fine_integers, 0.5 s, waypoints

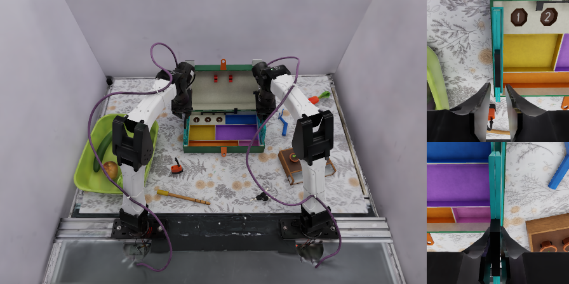R 405 -161 129, 19 -1 -98, 0 -100 1, 7. L 417 155 143, 34 1 -94, -1 -100 -1, 20. Camera -209 11 972, 51 3 -86, 1 -100 -3
40464,-16069,12902,31202,27,3045,745,41665,15534,14272,-30830,210,-5353,2026

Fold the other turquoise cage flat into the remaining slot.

40734,-16167,12542,31198,2,3177,0,41666,15533,14274,-30826,209,-5325,2046
